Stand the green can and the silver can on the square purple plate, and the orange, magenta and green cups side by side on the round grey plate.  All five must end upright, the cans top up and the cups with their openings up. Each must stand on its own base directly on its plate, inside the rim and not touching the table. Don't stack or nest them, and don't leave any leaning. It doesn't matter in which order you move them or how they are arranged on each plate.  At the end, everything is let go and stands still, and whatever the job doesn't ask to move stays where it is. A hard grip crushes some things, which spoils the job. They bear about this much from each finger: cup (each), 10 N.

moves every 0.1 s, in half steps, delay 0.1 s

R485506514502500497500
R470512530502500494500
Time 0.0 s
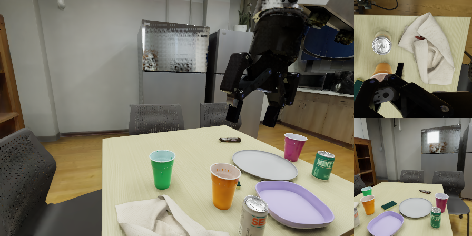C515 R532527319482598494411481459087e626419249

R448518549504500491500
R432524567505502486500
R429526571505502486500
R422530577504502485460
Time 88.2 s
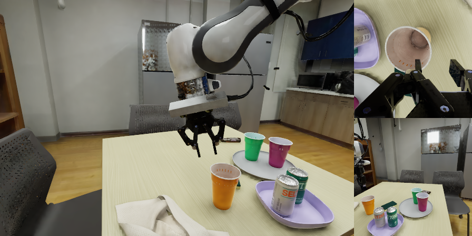C515 R524562364527596498404527510044e600437325

hold
hold
hold
hold
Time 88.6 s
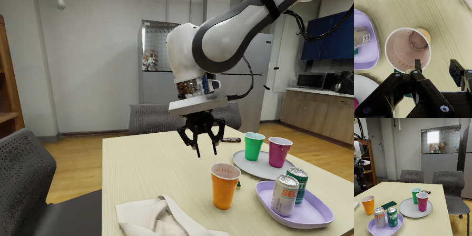C515 R523562364527596497404527510044e600437325

hold
R507516500
R511536498
R517560498
R521580498
R516586502
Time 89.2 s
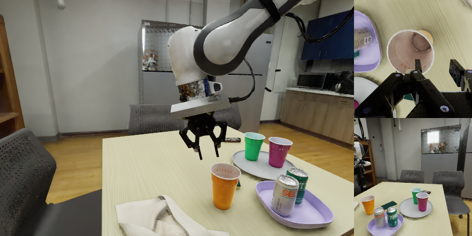C515 R526565363528596496404528510044e600437326

R512586501
R506576502
R502566501506500502500
R498552503508500503463
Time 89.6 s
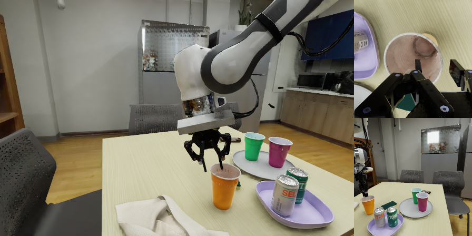C515 R529575363527596494404528509044e601441329

R496542505509500502463
R495532504508500499467
R495526504508500496476
R492522504507500490486
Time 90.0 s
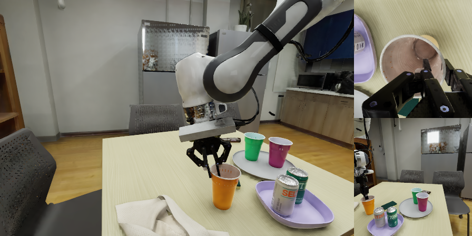C515 R530579363527596493404528509018e600443331

R492520507507500488495
R496518509506500485500
R497516510506500482500
R500516510506502482500e456518505
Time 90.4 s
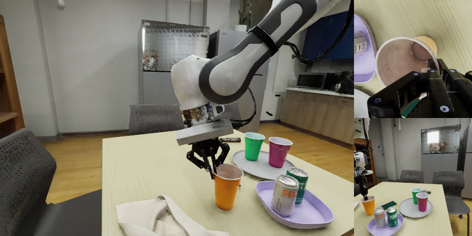C515 R530579362532595493406532508008e598444331

R503514510506502482500
R506510509505502486500
R508504506504502488500
R512494504503502492500
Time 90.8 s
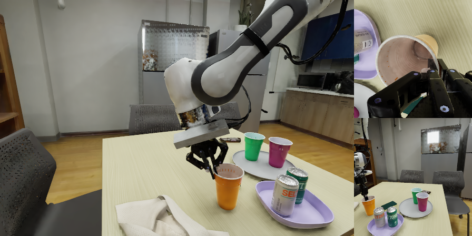C515 R531579363538592494408538507008e595445332

R513484502504504495500
R513468502505502504500
R516450502506502512500
R517436500507500520500
